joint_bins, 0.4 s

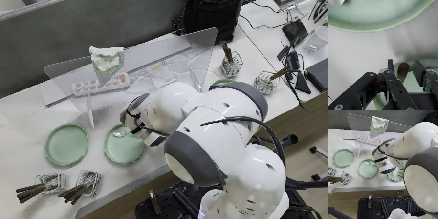R joints 3 22 15 -144 83 173 -126, 430 112 49, 15 27 -95, -87 50 0, 36. Camera 138 173 1039, 34 -17 -92, -45 -89 0

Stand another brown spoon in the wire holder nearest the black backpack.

128 128 128 128 128 128 128 93
